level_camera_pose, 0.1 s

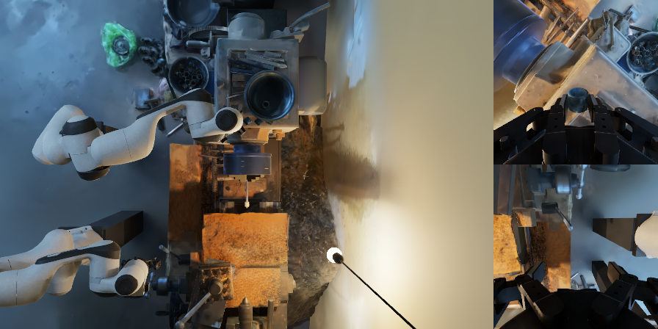R -370 1672 -392, -5 100 1, -100 -5 2, 85. L -2 1647 173, 8 99 10, -63 -3 78, 27. Camera 1981, 3 100 0, 100 -3 0
R407918152495600501400495502085 L500912293508599510437497578027

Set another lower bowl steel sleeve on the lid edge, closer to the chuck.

L501912293510599508438499579000
